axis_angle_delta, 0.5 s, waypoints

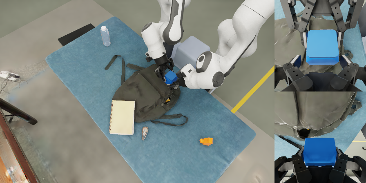R 378 116 174, -3 62 -79, -100 -5 0, 60. L 379 158 170, 3 -61 -79, -100 -4 0, 85. Camera 907 426 1093, -30 -35 -89, -75 66 0

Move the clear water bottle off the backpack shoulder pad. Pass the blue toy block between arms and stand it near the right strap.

right position: 0.3 -8.4 0.8; rotation: -0.59 -0.35 -0.73 0.7; gripper: 2.0
left position: 0.9 6.1 4.8; rotation: 0.89 0.05 0.45 4.4; gripper: 8.5
